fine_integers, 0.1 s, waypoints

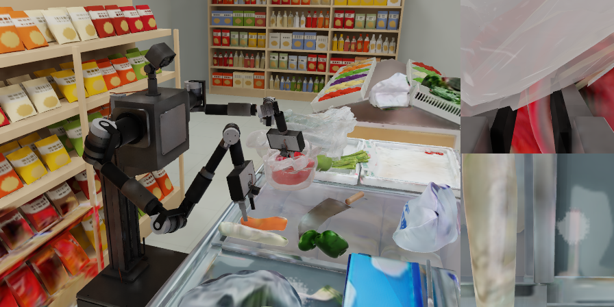R 604 -312 159, 22 1 -98, 3 -100 0, 81. L 622 231 153, 17 35 -92, -97 25 -9, 13. Base. Camera 1036 -1629 877, -33 88 -34, 93 36 0
60362,-31249,15864,-31188,-395,-3458,8140,62172,23080,15319,-17178,21689,2435,1290,0,0,0

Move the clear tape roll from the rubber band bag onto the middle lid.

60362,-31216,15860,-31240,-544,-3346,8196,62177,23146,15289,-17264,21625,2443,584,0,0,1
